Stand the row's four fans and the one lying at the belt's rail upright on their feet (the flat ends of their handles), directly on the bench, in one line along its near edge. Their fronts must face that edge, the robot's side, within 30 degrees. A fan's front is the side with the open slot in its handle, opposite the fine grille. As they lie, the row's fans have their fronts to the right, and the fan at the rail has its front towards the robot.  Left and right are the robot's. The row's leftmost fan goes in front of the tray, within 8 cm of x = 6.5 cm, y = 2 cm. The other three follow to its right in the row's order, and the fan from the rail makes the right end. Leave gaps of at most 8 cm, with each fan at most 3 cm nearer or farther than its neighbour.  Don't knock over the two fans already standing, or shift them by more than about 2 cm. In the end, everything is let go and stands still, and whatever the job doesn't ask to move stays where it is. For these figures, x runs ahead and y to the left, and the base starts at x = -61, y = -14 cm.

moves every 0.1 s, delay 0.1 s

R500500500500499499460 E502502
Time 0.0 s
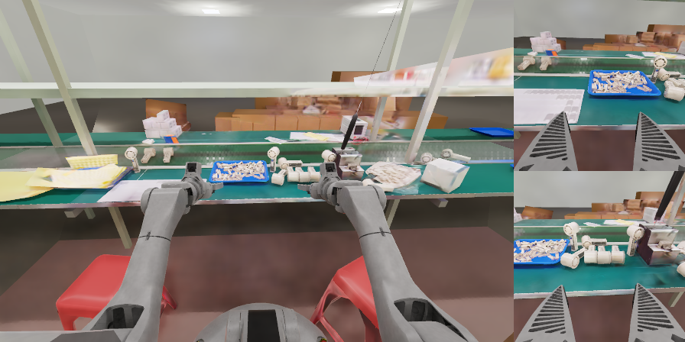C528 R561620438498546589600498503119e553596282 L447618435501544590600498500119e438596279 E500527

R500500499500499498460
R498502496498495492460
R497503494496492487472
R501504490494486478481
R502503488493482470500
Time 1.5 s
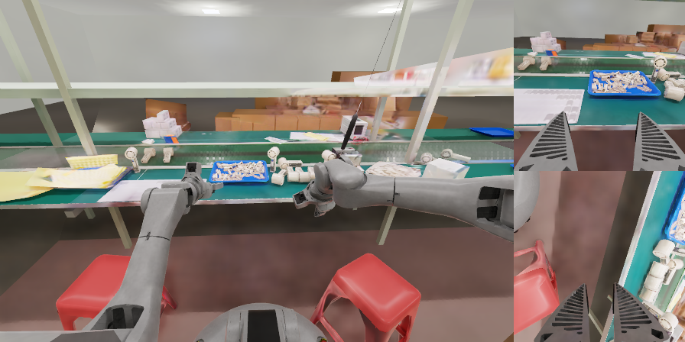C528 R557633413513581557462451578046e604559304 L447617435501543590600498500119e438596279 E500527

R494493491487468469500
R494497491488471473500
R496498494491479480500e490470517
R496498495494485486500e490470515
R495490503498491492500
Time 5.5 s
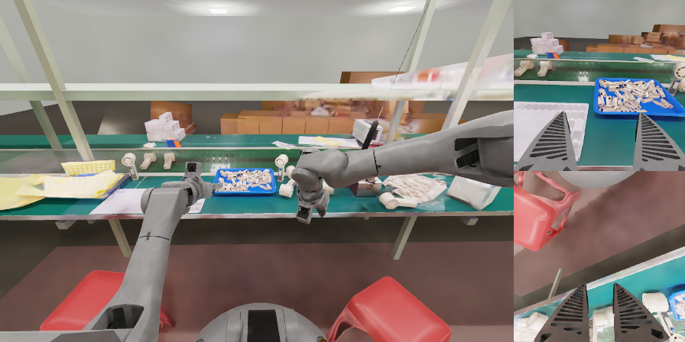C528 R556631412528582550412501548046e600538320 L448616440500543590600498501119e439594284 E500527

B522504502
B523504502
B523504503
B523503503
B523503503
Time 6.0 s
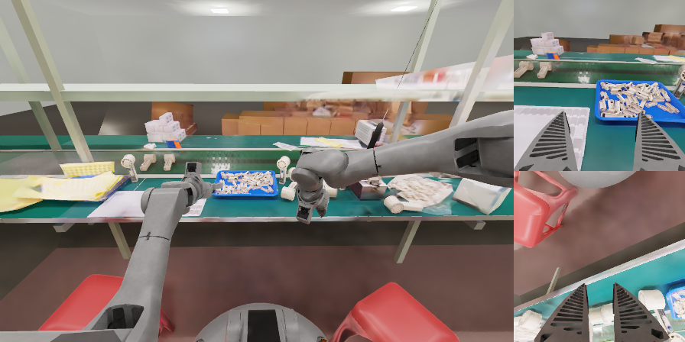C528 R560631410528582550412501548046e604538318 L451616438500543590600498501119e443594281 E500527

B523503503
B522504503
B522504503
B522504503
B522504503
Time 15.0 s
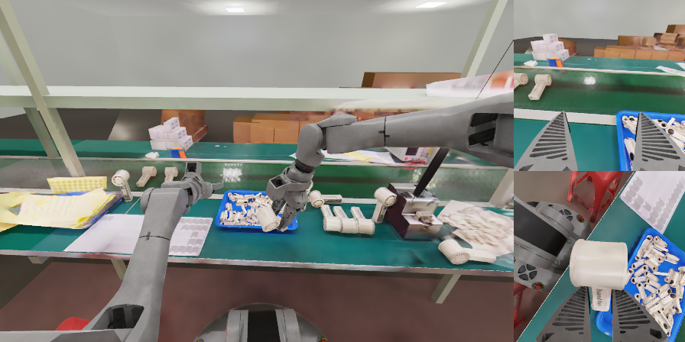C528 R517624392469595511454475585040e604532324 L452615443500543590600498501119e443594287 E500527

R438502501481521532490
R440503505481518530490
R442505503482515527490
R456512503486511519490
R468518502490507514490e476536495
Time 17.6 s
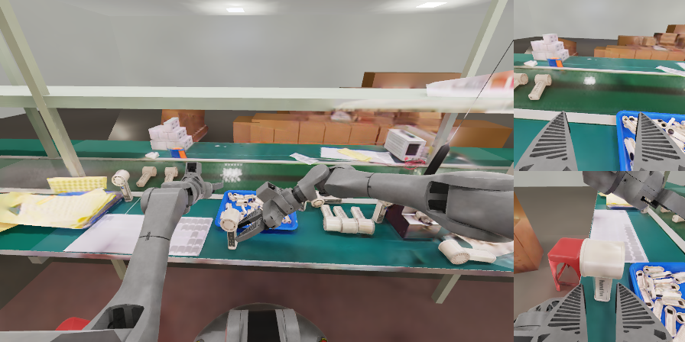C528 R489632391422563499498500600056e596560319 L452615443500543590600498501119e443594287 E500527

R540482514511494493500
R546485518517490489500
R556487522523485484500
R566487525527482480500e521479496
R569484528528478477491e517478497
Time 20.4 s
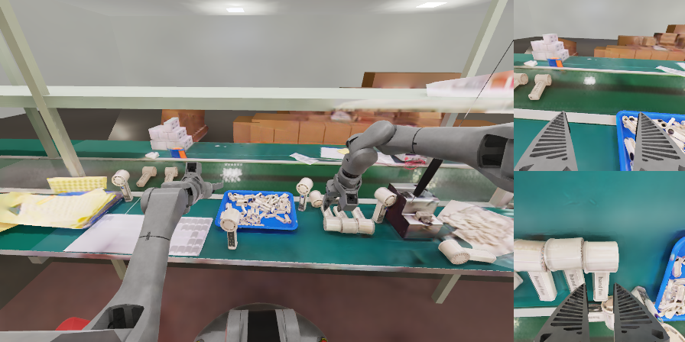C528 R582637427504592540400501507047e607541320 L452615443500543590600498501119e443594287 E500527

R499527511
R498518508
R499509505
R499505503
R500501503
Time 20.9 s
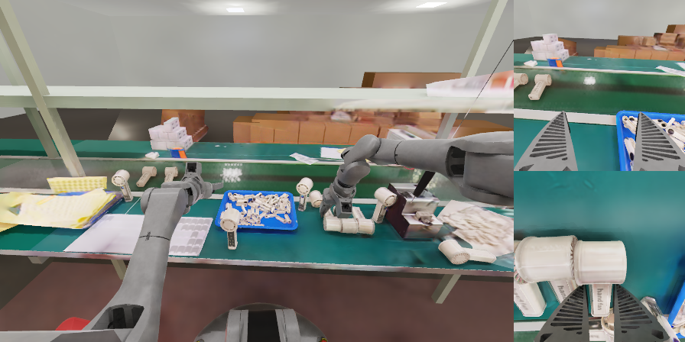C528 R581647430504592539400501507047e600546323 L452615443500543590600498501119e443594287 E500527

R500500502
hold
hold
R501499502
hold
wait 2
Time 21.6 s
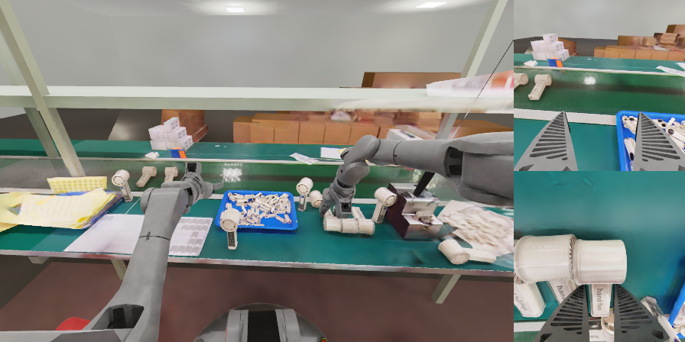C528 R581647431504592540400501507047e599546324 L452615443500543590600498501119e443594287 E500527

hold
R500500500500500500479
R500500500500500500479
R500500500500500500486
R500500500500500500486
R500500500500500500487
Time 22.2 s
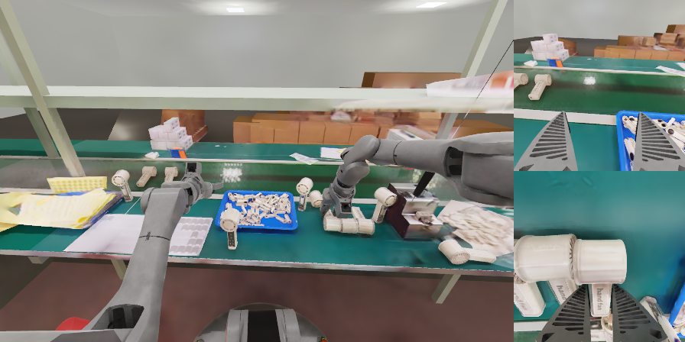C528 R582647431504592540400501507040e599546324 L452615443500543590600498501119e443594287 E500527

R500495499
R500490499
R499475497
R498463496
R496456491500502503490
R494456484499504505490
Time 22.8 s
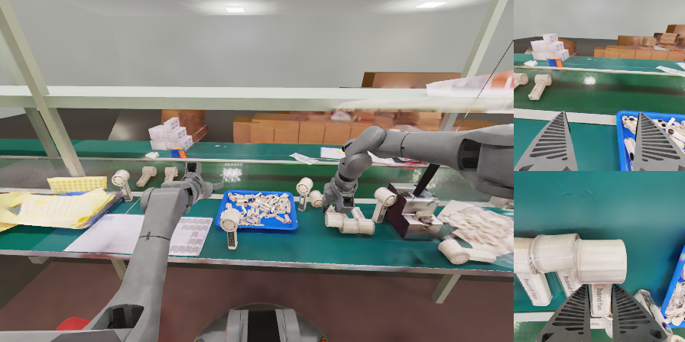C528 R581638428504592539400501508040e604542322 L452615443500543590600498501119e443594287 E500527

R482466470496510512490
R470476460493515518490
R456487456489522525490
R445494454486527530490
R439497455483529531490
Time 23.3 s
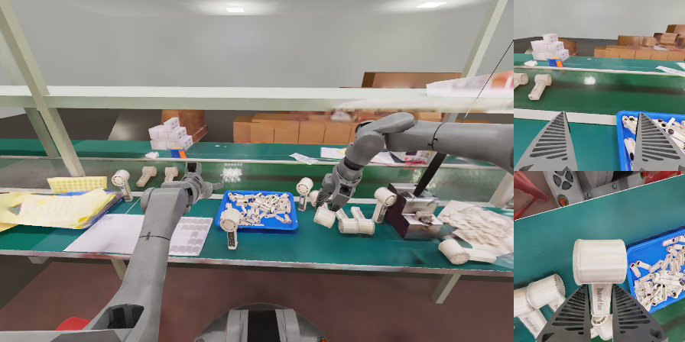C528 R564626409483595527410474535040e616539314 L452615443500543590600498501119e443594287 E500527

R436498454480529532490
R435498465477529532490
R435498475476528532490
R434497490475527531490e489529499
R433498499473526530490e481535503
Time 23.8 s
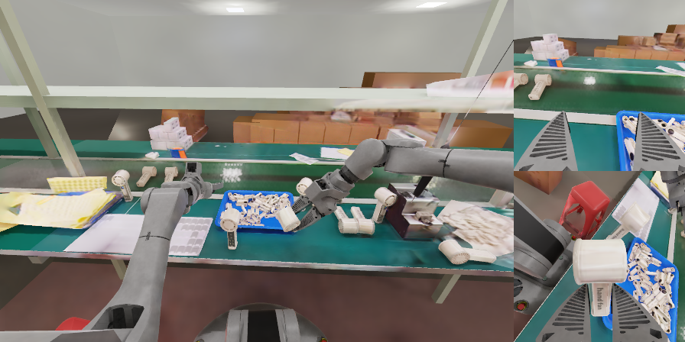C528 R530623391441580510463461584040e620548307 L452615443500543590600498501119e443594287 E500527

R437504501473523527490
R442508500474519524490
R455510502481514518490
R468516502487509513490
R482517502494505507490
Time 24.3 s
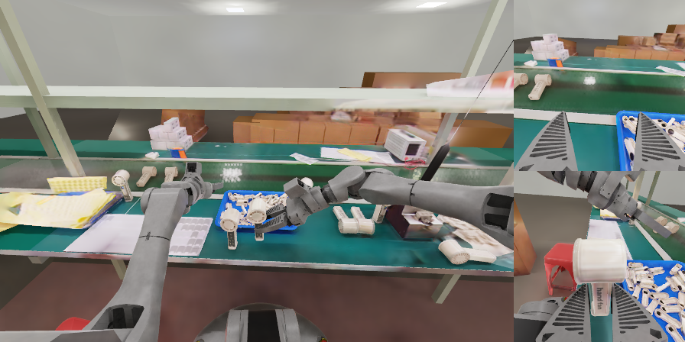C528 R503626391416554507505495600039e610562309 L452615443500543590600498501119e443594287 E500527

R490517502498502504490
R495515502
R497515501
R497510499
R498506499
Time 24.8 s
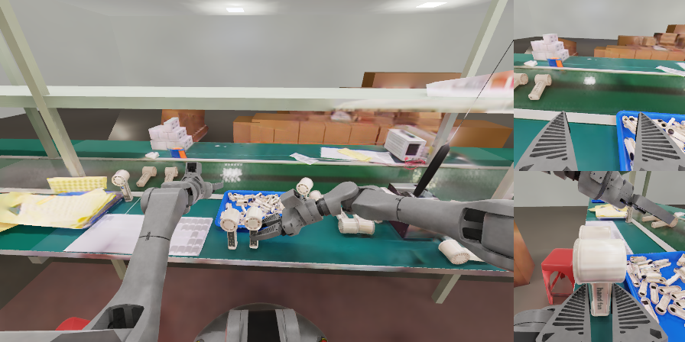C528 R500634392414551507508500600039e604568309 L452615443500543590600498501119e443594287 E500527

R498501499
hold
R498498499
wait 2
R499499500
R500500500
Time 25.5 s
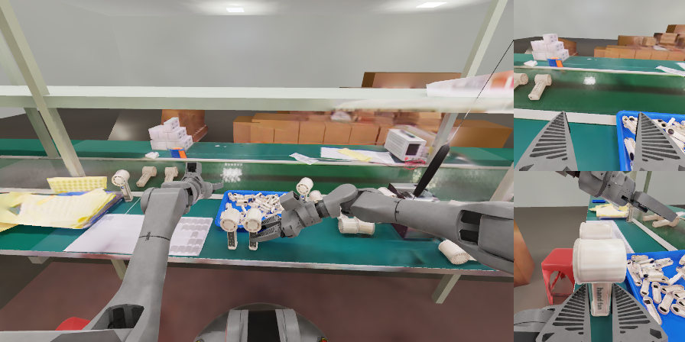C528 R500635392414550507508500600039e603569308 L452615443500543590600498501119e443594287 E500527

R500500500500500500519
R501500500500500500519
R508496499500500500514
R514492499
R521488500
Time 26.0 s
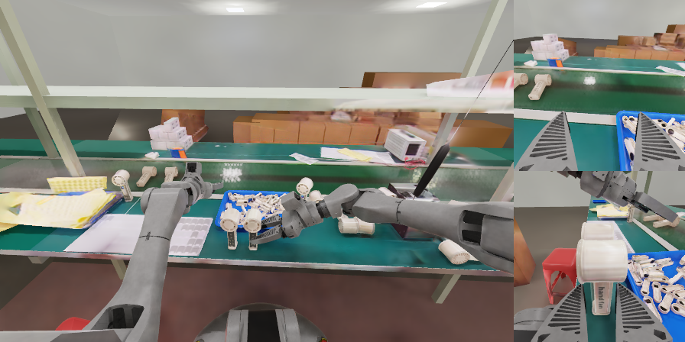C528 R501635391414550507508500600056e604568308 L452615443500543590600498501119e443594287 E500527

R524484501
R528481504503500499500
R531481506506499497500
R539484512514496491500
R545486516521494487500
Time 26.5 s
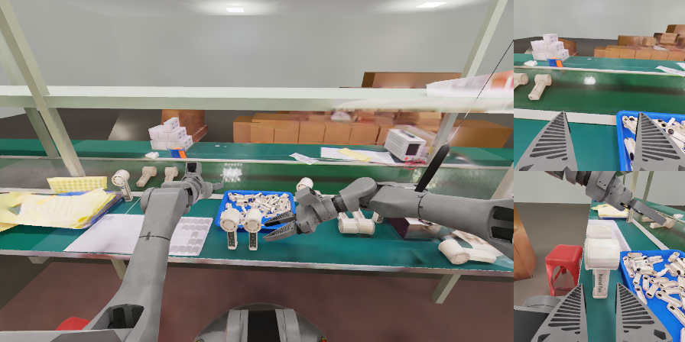C528 R514630391416554507505494600056e612564305 L452615443500543590600498501119e443594287 E500527

R554486521528490480500
R562489521533486474500
R566486524535482470496e521478487
R567486523534480468500e518481486
R566489522530479466500
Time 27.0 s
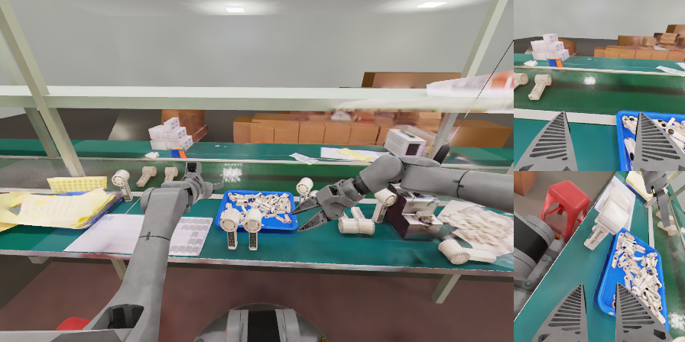C528 R543627400440577524467449580053e623553300 L452615443500543590600498501119e443594287 E500527

R566491522528478465500
R564490524525477464500
R564495520522476462500
R558499518518477463500
R554503516514478465500
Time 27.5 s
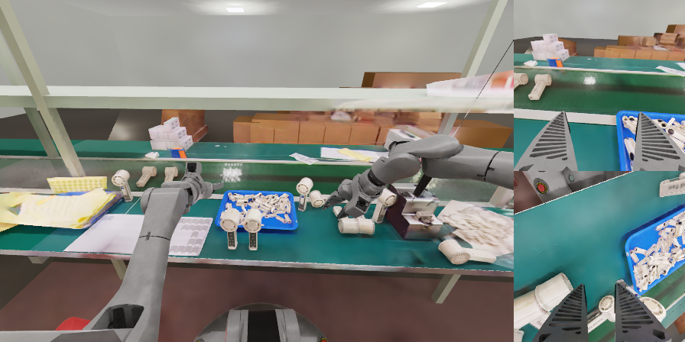C528 R578626412482586548411465529052e628547297 L452615443500543590600498501119e443594287 E500527

R540505512509483473500
R529507509506488479500
R515505505503493488500e498506500
R503503502501496495500
R500503500
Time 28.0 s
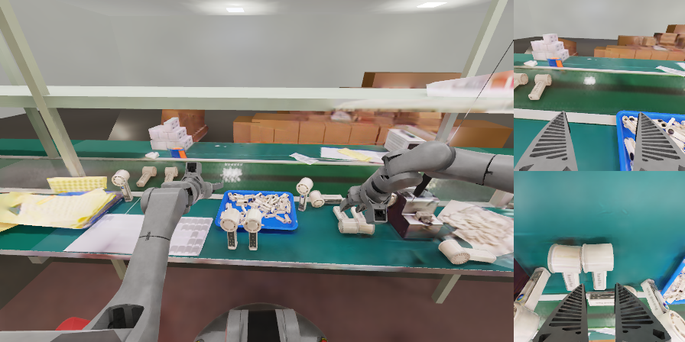C528 R595629417503582558400501504052e629547296 L452615443500543590600498501119e443594287 E500527

hold
hold
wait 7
R500504503
R501508506500499500500
R501518513
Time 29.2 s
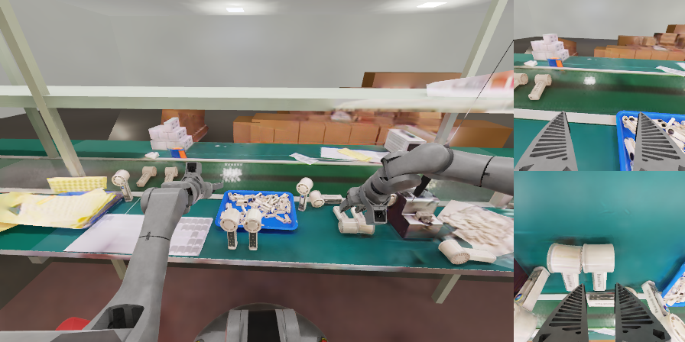C528 R595630418503581558400501503052e627548297 L452615443500543590600498500119e443594287 E500527

R501528517
R499535518
R499535520
R499527515
R499519510
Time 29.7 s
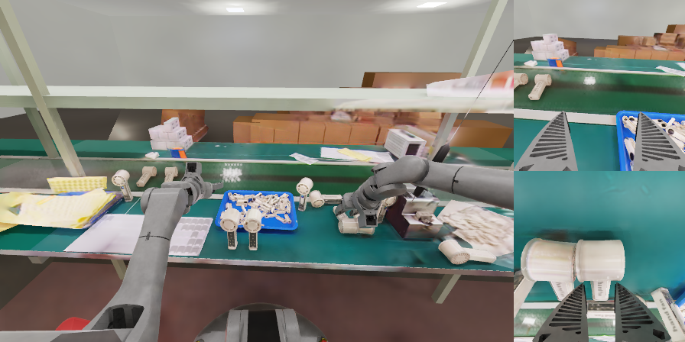C528 R596643427502581558400501502052e621553303 L452615443500543590600498500119e443594287 E500527

R499511505
R500507502
R501504500
R501503499
R501503499
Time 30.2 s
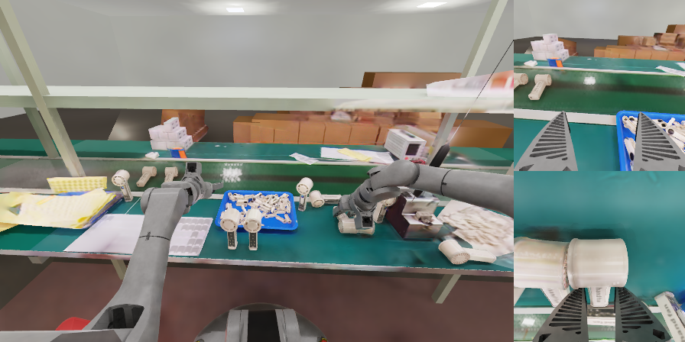C528 R595646430502581558400501502052e618555305 L452615443500543590600498500119e443594287 E500527

R501503499
R501503499
hold
hold
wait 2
R500500500500499500474
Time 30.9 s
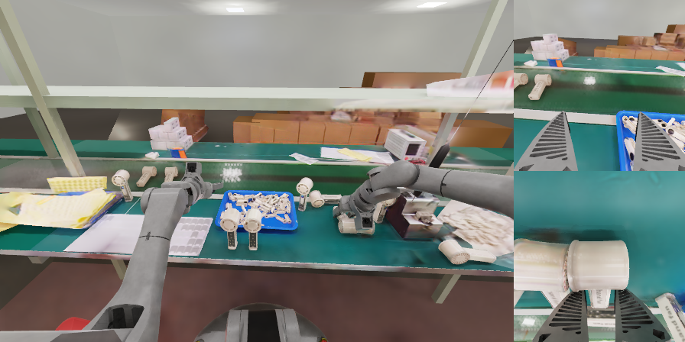C528 R595647430502581558400501502052e618555305 L452615443500543590600498500119e443594287 E500527

R500500500500499500474
R500500500500500500485
R500500500500500500486
R500500500500500500486
R500496498
R500492497
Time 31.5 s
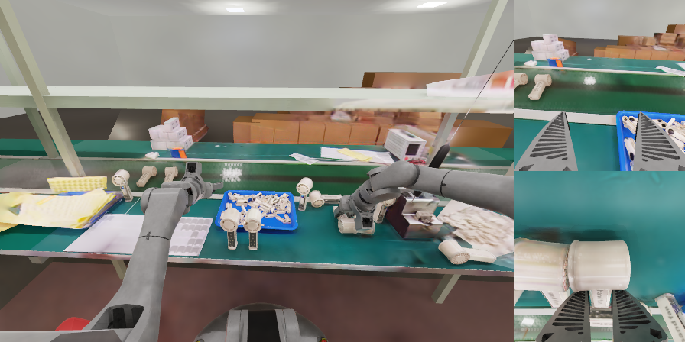C528 R595647430502581558400501501040e618555305 L452615443500543590600498500119e443594287 E500527

R501482494
R501473492500501501490
R494467484498504506490
R489466474496507509490
R477474466493514516490
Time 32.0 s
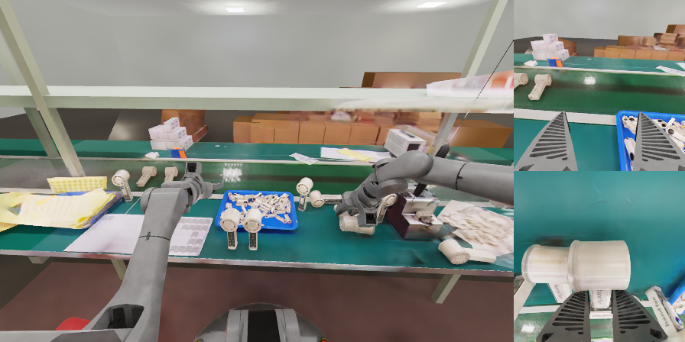C528 R593638422499584555400496505040e623551302 L452615443500543590600498500119e443594287 E500527

R466481461489519522490
R455490460485524527490
R448494462483527529490
R444497464480528529490
R444497464478528529490
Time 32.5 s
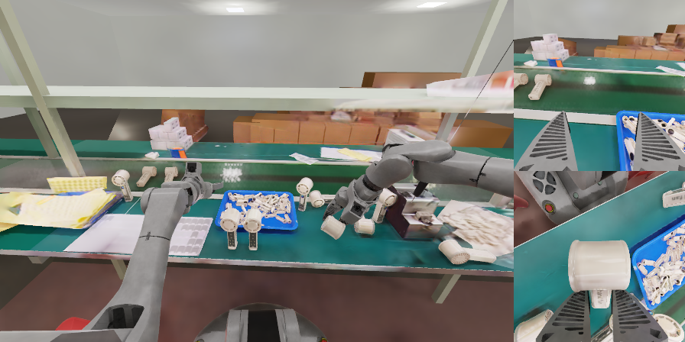C528 R570632401477591535421462548040e627550297 L452615443500543590600498500119e443594287 E500527

R442497474477528529490
R443498483476527528490e489518506
R443498495474527527490e480522515
R442501498472526526490
R446501502474523523490
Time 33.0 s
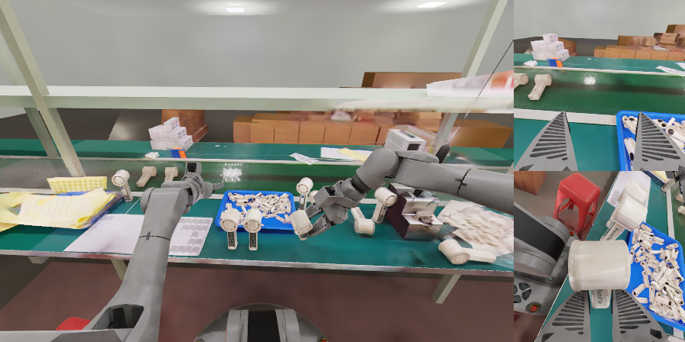C528 R540629390444582514477469592040e622557299 L452615443500543590600498500119e443594287 E500527

R450500504476520520490
R463505505483514514490
R474508504489510510490
R485510503494506506490
R493511502497502502490
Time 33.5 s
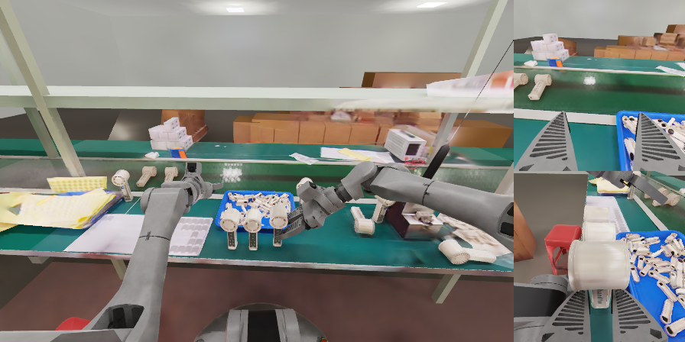C528 R521632390427568506508499600040e612565305 L452615443500543590600498500119e443594287 E500527

R497510502
R498510500
R499509499
R499505500
R498502500
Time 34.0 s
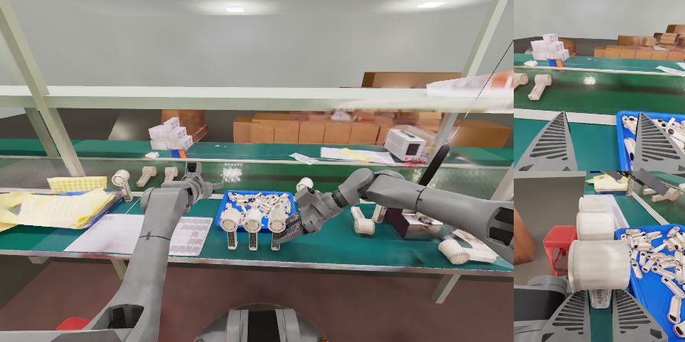C528 R521637391426567506509501600040e610567305 L452615443500543590600498500119e443594287 E500527

hold
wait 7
R500501500
R501500500500500500518
R501500501500500500518
R507494500500500500514
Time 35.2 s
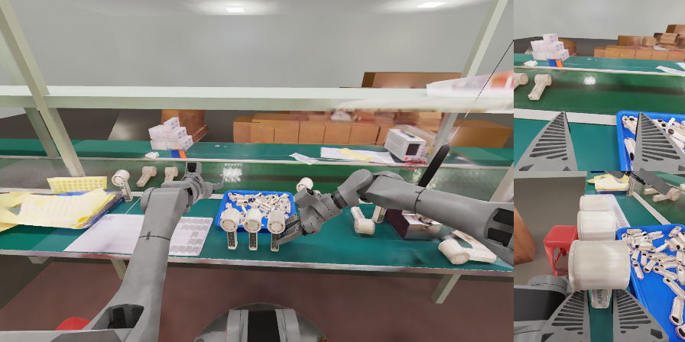C528 R520638391426567506509501600048e610567305 L452615443500543590600498500119e443594287 E500527

R512489499
R518483500
R521479501
R526478502503500499500
R529479504505499498500
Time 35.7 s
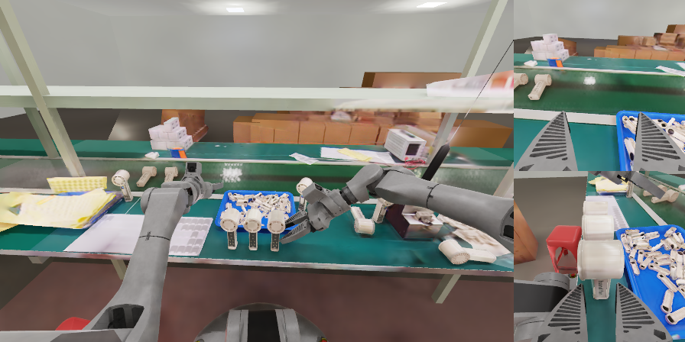C528 R527632390427568506508501600055e614564303 L452615443500543590600498500119e443594287 E500527

R536484509511494493500
R543488514517491488500
R552488517524486481500
R561490519528482476500
R564490521528478473496
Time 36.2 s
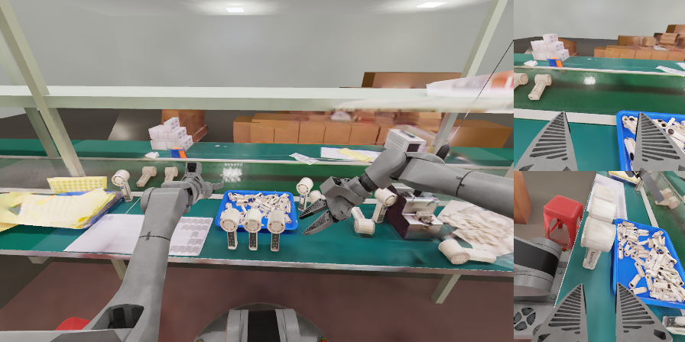C528 R548627396441579516488472595055e622557299 L452615443500543590600498500119e443594287 E500527

R565491520527477471500
R564491520525476470500
R564494519523476469500
R563497519520475467500
R563499518517475465500
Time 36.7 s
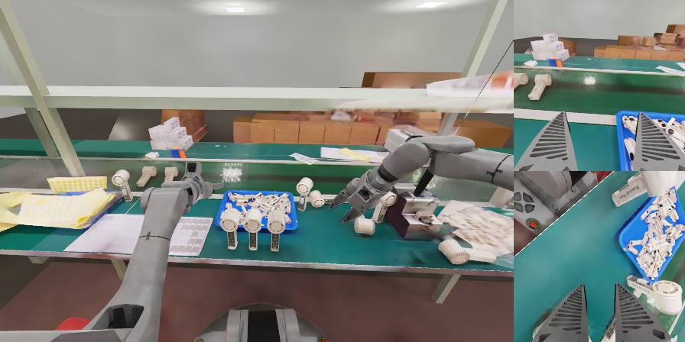C528 R582625407476589539432457559052e628550295 L452615443500543590600498500119e443594287 E500527

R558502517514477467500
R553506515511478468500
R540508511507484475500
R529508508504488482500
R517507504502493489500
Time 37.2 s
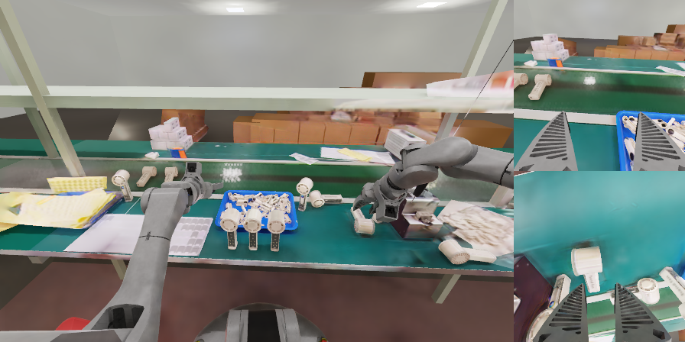C528 R608628416507583555402494520052e630548293 L452615443500543590600498500119e443594287 E500527

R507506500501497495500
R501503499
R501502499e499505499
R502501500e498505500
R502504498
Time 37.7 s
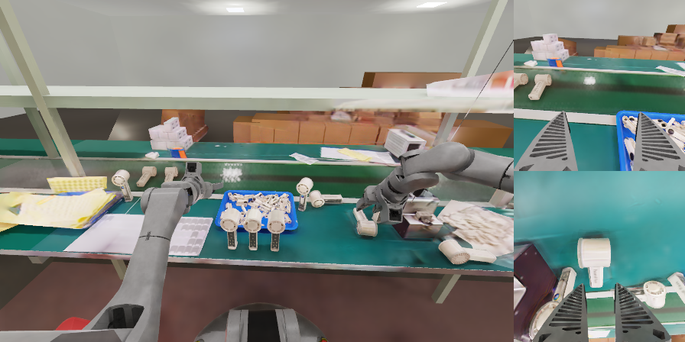C528 R611629417510581558401501515052e630549292 L452615443500543590600498500119e443594287 E500527

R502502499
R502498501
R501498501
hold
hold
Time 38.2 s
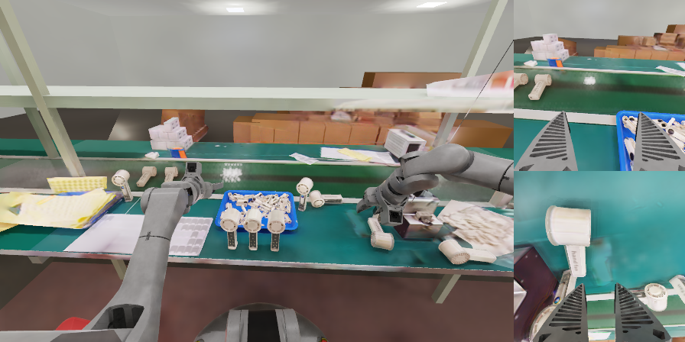C528 R612630417510581557401501516052e630550292 L452615443500543590600498500119e443594287 E500527

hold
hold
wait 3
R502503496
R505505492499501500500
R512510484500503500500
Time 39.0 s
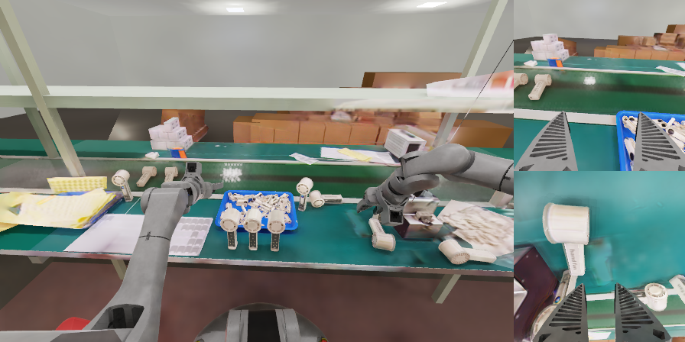C528 R612630416510582557401501516052e630550291 L452615443500543590600498500119e443594287 E500527

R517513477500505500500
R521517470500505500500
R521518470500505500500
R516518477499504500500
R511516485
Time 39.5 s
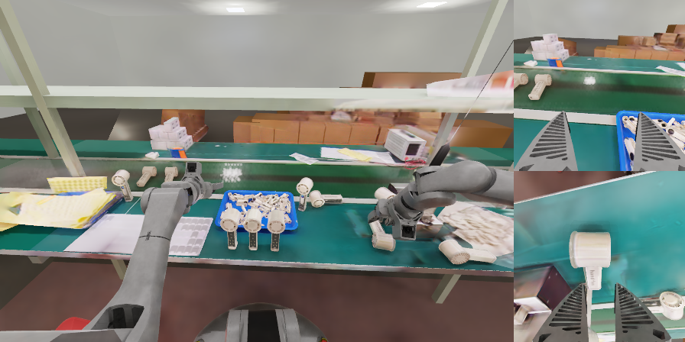C528 R620635406514581557403502523052e634548282 L452615443500543590600498500119e443594287 E500527

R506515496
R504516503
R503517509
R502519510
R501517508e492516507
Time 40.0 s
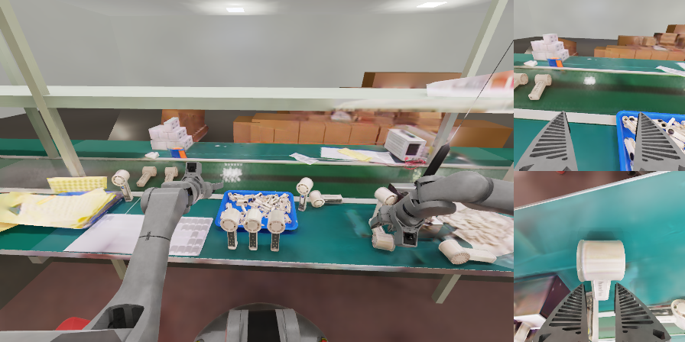C528 R624642407515581556403502524052e634550282 L452615443500543590600498500119e443594287 E500527

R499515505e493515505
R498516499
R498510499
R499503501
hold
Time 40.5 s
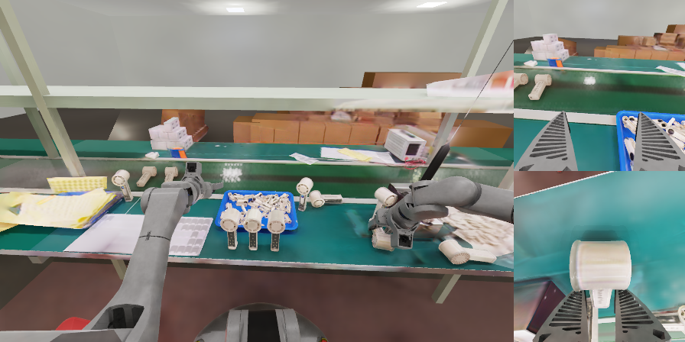C528 R624647409515581556403502524052e631555284 L452615443500543590600498500119e443594287 E500527

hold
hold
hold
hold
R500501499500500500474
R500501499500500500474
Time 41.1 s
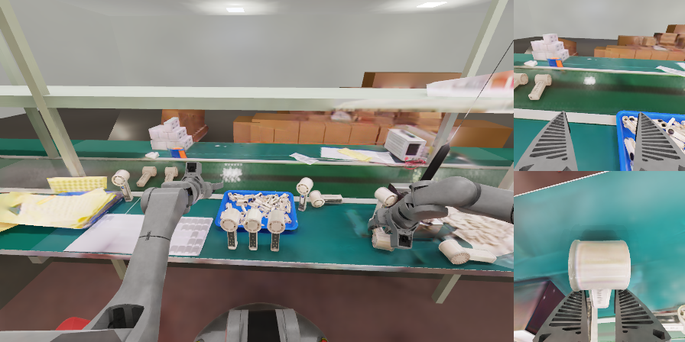C528 R624647409515581556403501524046e631555284 L452615443500543590600498500119e443594287 E500527

R500501499500500501486
R500501499500500501486
R501501499500501500486
R500497498
R500493497
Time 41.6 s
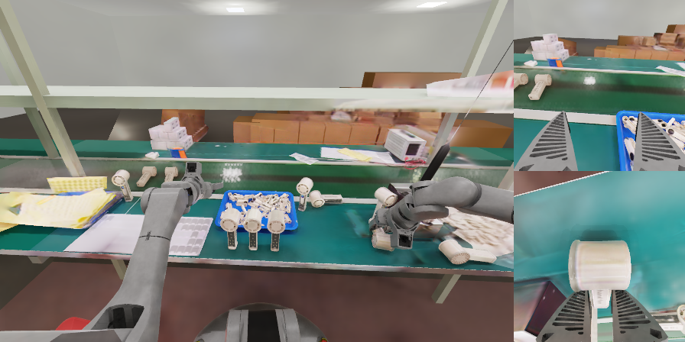C528 R623647409515581556403501524040e632555284 L452615443500543590600498500119e443594287 E500527

R499483495
R499473493500500501490
R493466490499503505490
R488465486498507509490
R474473485495512517490
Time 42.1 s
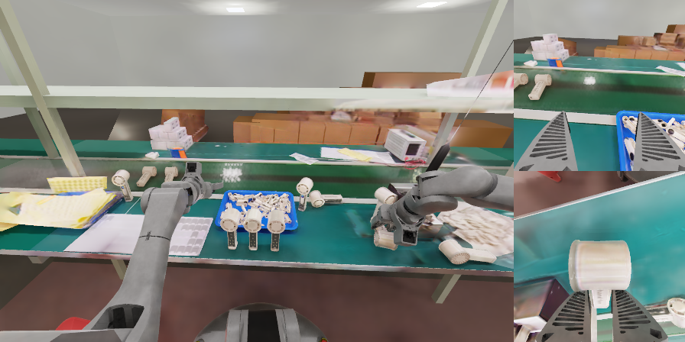C528 R620639403512584553404496527040e634550281 L452615443500543590600498500119e443594287 E500527

R463480484493516523490
R451485488490521527490
R443489489487524530490e492513512
R435490492486525532490e489519514
R434502484482524532490
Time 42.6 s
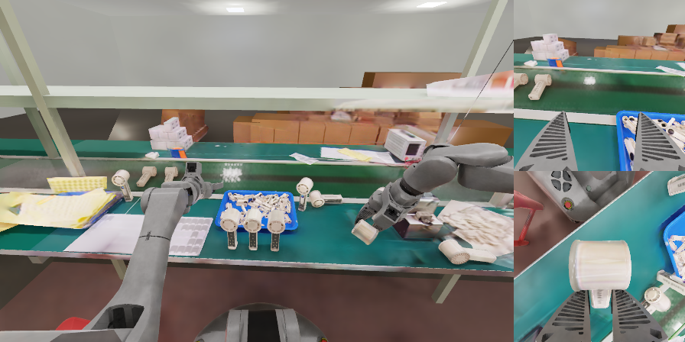C528 R595630394485592536429465561040e633550284 L452615443500543590600498500119e443594287 E500527

R434503488480524531490
R435496497480525531490
R434495502479524530490
R435496505477523528490
R439497507478521525490
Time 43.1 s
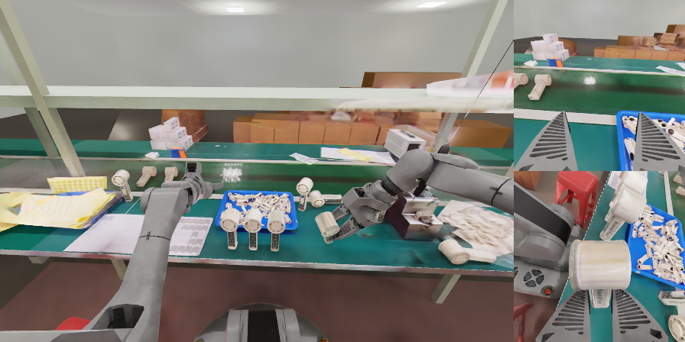C528 R562631388447583515483472594040e626560291 L452615443500543590600498500119e443594287 E500527

R444496507480518523490
R459501506486513516490
R471507504490509511490e488507509
R484509504495505506490e494502506
R496509505498502502490
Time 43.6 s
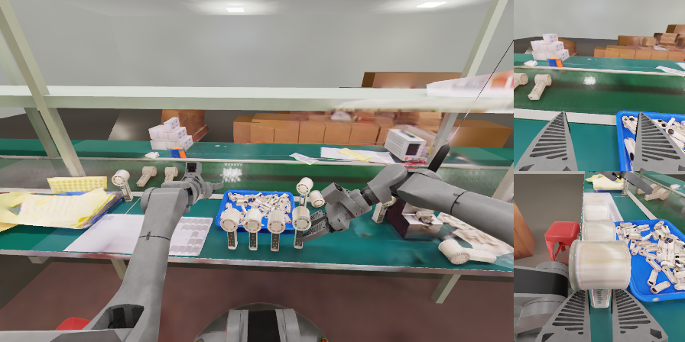C528 R540633389427568508511500599040e616568297 L452615443500543590600498500119e443594287 E500527

R498506505
R497508503
R498506502
R499504501
hold
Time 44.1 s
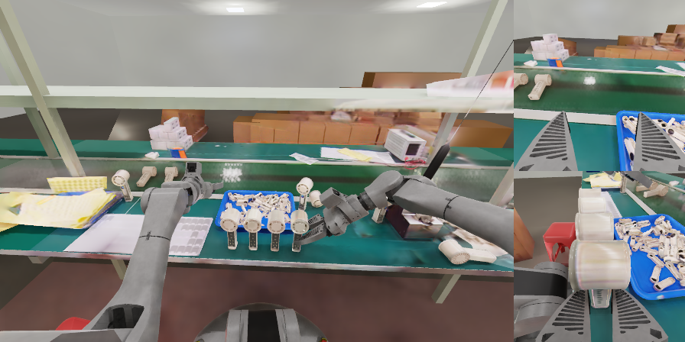C528 R540637390427567508512501599040e614569298 L452615443500543590600498500119e443594287 E500527

Re503496501
Re503495501
R502499502
R502499502
R502499502
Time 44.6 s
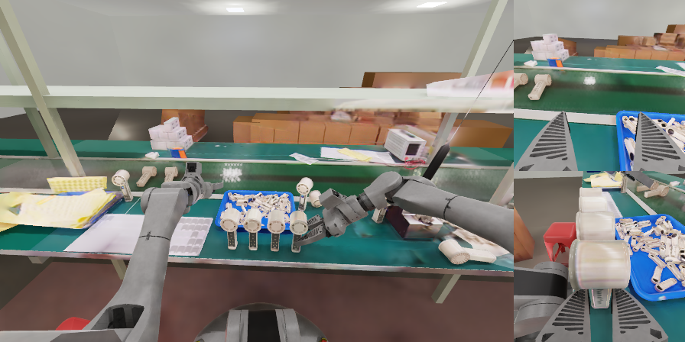C528 R539638390426567508512501599040e615568298 L452615443500543590600498500119e443594287 E500527

R501499502
R501499502
R502499502500500500518
R501498501500500500518
R505493498500500500515
R510489497
R518484498
